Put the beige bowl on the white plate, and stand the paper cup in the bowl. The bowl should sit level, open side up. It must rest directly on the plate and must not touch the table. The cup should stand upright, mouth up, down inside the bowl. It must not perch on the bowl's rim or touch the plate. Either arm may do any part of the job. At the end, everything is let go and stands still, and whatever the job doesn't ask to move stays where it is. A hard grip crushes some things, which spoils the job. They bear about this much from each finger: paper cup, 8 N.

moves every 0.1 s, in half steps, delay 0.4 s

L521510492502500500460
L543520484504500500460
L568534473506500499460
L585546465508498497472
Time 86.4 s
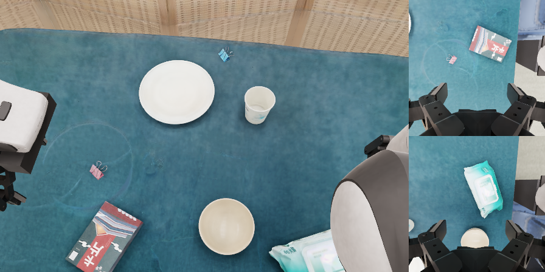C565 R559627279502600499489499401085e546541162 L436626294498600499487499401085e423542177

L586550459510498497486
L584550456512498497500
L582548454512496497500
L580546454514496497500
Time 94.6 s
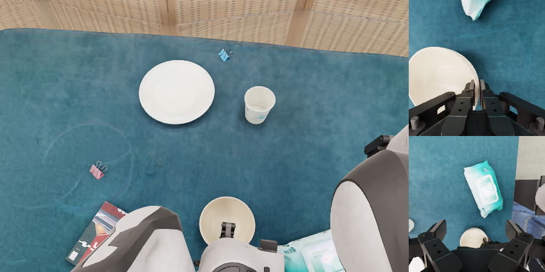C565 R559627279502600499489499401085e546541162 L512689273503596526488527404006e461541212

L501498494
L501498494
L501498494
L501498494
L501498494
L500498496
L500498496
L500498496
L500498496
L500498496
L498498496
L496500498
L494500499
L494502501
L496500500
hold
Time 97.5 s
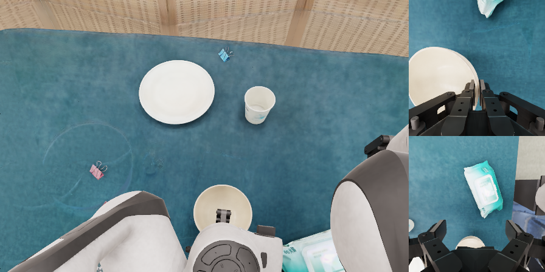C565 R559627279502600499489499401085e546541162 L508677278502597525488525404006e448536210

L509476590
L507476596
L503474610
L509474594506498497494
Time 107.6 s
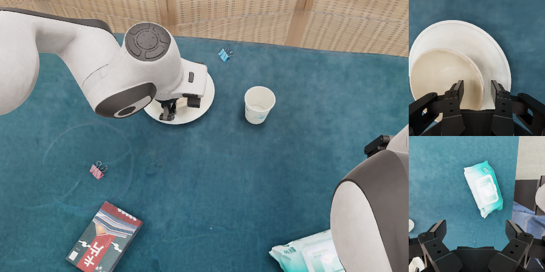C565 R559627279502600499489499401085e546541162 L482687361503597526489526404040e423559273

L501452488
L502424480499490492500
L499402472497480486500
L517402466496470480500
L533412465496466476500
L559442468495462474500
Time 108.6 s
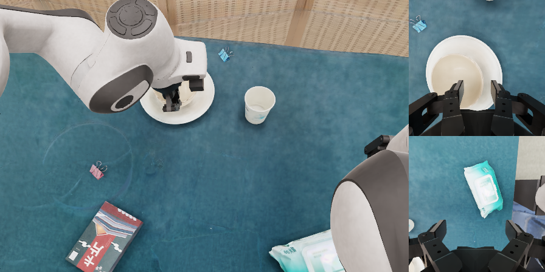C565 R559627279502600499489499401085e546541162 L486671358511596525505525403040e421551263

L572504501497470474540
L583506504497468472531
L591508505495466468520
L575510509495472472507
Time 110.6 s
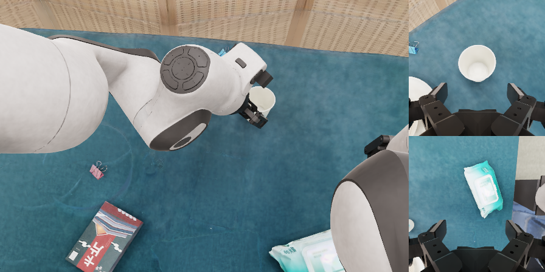C565 R559627279502600499489499401085e546541162 L525671350536586535566503425085e441553264

L526518522499496494500
L524516522499496494500
L524516522499496494500
L524516520499496494500
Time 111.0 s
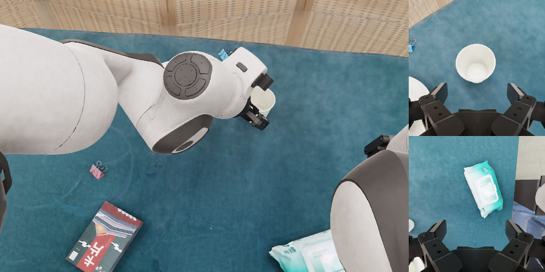C565 R559627279502600499489499401085e546541162 L527673350537586536567502426085e443555265

L522516518499498494500
L517514512
L511508507
L502502504
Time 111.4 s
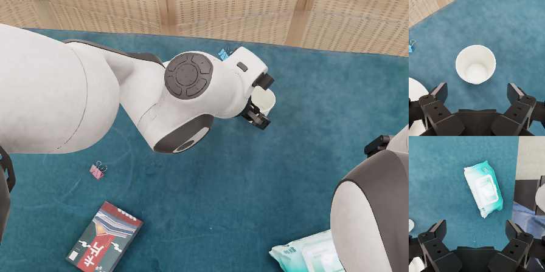C565 R559627279502600499489499401085e546541162 L527673351537586536568502426085e444555266

L498494500
L496492498
L496492496
L495492494
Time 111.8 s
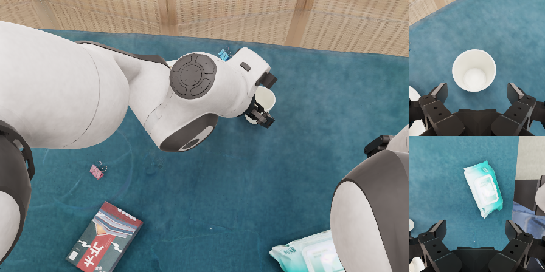C565 R559627279502600499489499401085e546541162 L530676353539585536568499427085e445558269

L495494494
L495494494
L495494494
L495494494
L493494495
L493496495
L493500493
L493502493
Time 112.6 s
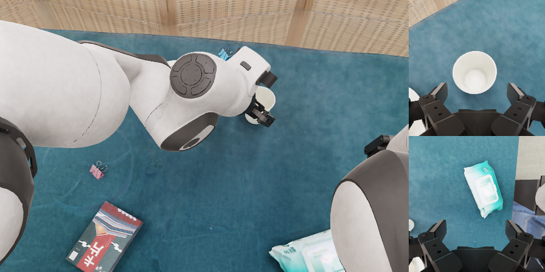C565 R559627279502600499489499401085e546541162 L530676353539585536568499427085e445559269

L493504493
L496502496
hold
hold
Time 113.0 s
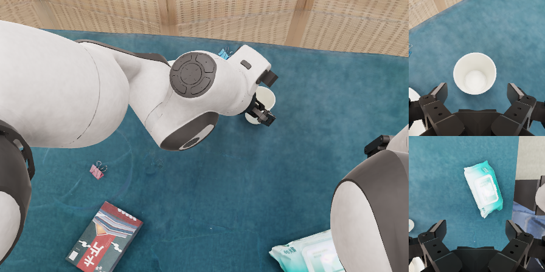C565 R559627279502600499489499401085e546541162 L530675353539584536568500427085e445558269

hold
hold
L495506507
L489512511
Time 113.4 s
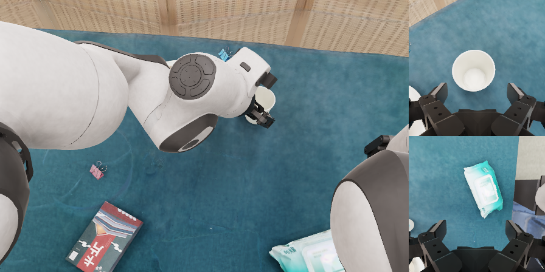C565 R559627279502600499489499401085e546541162 L530675352539585536568500427085e445558268

L496522517
L506532520
L520542524
L535552529
L548556535
L554554541
L550548541
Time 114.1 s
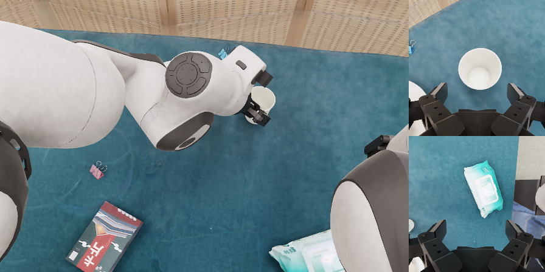C565 R559627279502600499489499401085e546541162 L528676354538585537569500428085e445558269

L546542540
L542536538
L538530536
L536528535
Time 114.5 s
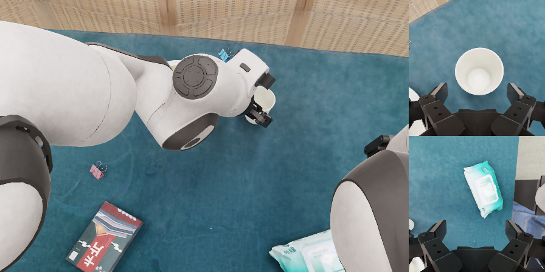C565 R559627279502600499489499401085e546541162 L530680355538585536569500427085e447561271

L531526529
L531528527
L533528527
L533528527
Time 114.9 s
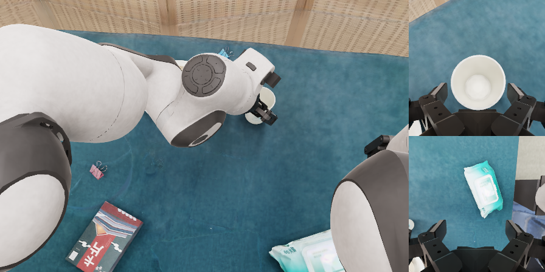C565 R559627279502600499489499401085e546541162 L534683358538585536568500427085e449565274

L531526525
L526526524
L522524520
L520524518
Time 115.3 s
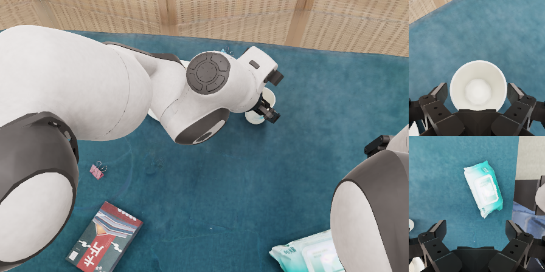C565 R559627279502600499489499401085e546541162 L535683360538585536568500427085e450567274

L520522518
L520522518
L518520516
L516514515
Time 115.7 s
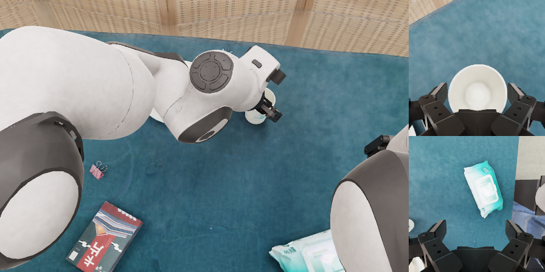C565 R559627279502600499489499401085e546541162 L536684360538585536568500427085e451568275

L509506511
L503498508
L498492502
L496490498
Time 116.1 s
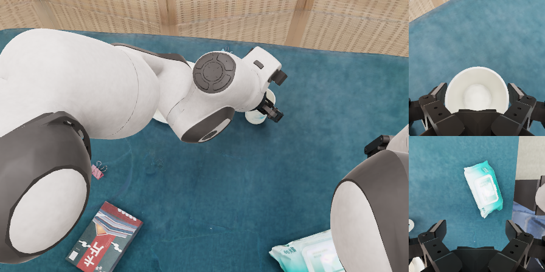C565 R559627279502600499489499401085e546541162 L538686362538585536568500427085e452570276

L496492496
L495494494
L495494494
L495494494
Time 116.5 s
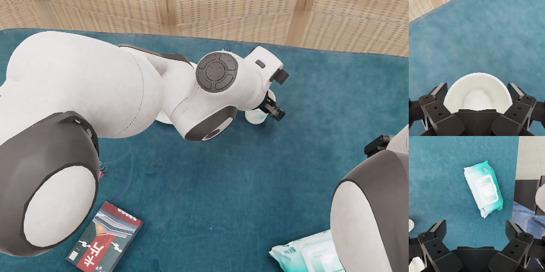C565 R559627279502600499489499401085e546541162 L539688363539585536569499427085e452572278

L495494494
L495494494
L495494494
L495496492
L495500492
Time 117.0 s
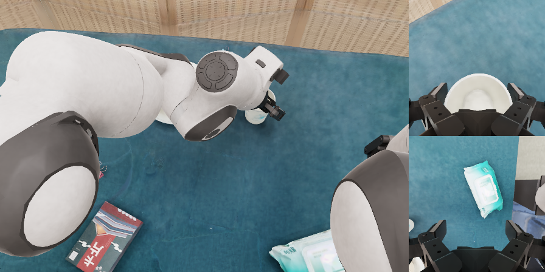C565 R559627279502600499489499401085e546541162 L539687363539585536568500427085e452572278

L495502492
L495502494
L496500496
hold
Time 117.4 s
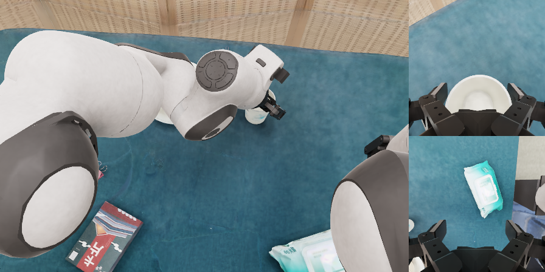C565 R559627279502600499489499401085e546541162 L539687363539585536568500427085e452572277

hold
hold
L500500502500498500483
L500502502500498500483
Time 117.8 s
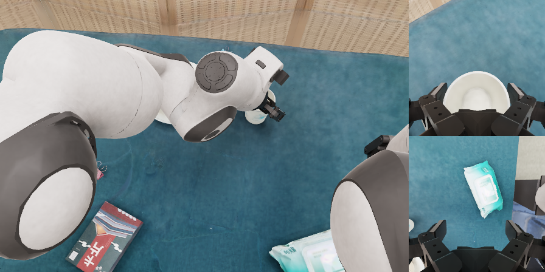C565 R559627279502600499489499401085e546541162 L539687362539585536568500427085e452571277

L502502502500500500484
hold
hold
hold
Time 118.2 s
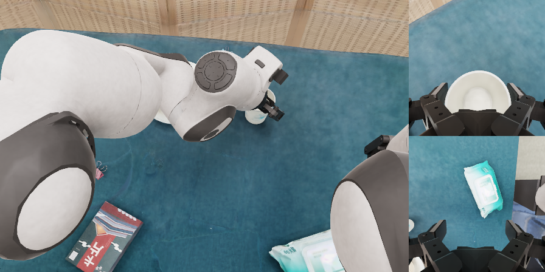C565 R559627279502600499489499401085e546541162 L538687363539585536568500427076e452571277

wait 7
L500480502
L500460502
L498420502500492500500
L496382502500486500500
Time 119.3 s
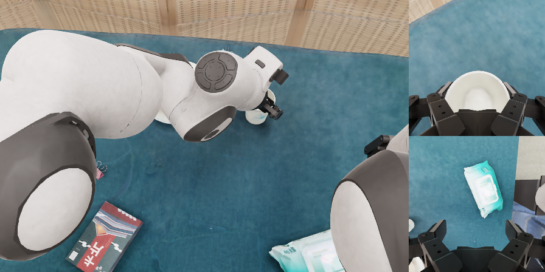C565 R559627279502600499489499401085e546541162 L539687362539585536568500427067e452571277

L468362503500478500500
L440356500498470500500
L411398497498468502500
L391440495496470502500
L381478496496472500500
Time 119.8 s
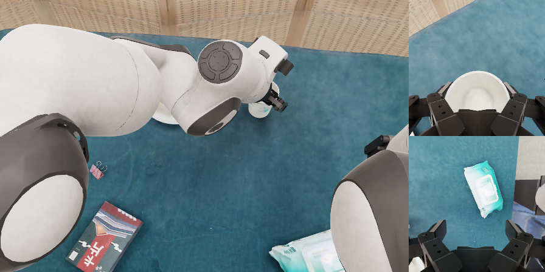C565 R559627279502600499489499401085e546541162 L540677364538584538570500429067e451567274

L409500493496480498500
L413506495498480498500
L417500498500478496500e487476475
L412494503502476496500
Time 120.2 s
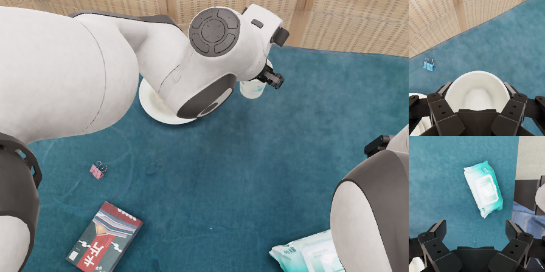C565 R559627279502600499489499401085e546541162 L530661367532584543579501439067e448556265

L432490499502482496500
L429488497502482496500
L425486497502480496500
L412488501501478494500
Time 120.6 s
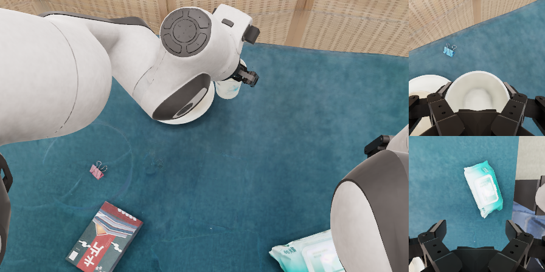C565 R559627279502600499489499401085e546541162 L516663368526586544585501447067e445553263

L430488499501482494500
L428492499502482496500
L432494499502482496500
L436496498504482496500
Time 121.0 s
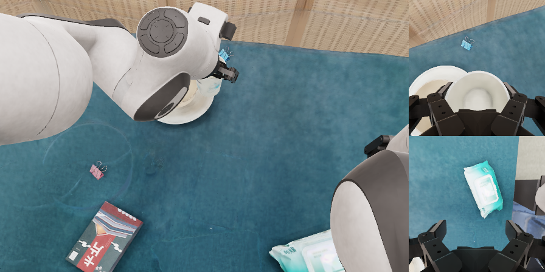C565 R559627279502600499489499401085e546541162 L505663369522586546589502455067e443551261

L441496498504484496500
L457496496504488496500
L471500493504492496500
L481504492504494496500
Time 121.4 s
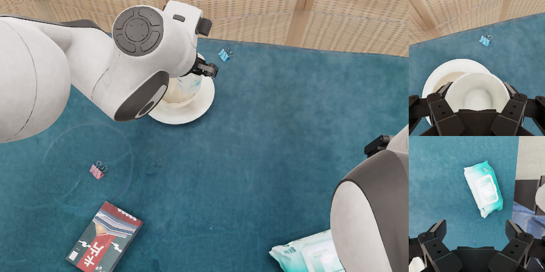C565 R559627279502600499489499401085e546541162 L493663371518586548593502463067e441549259

L487508491502494496500
L489510493502496496500
L491510495
L490512497504498496500
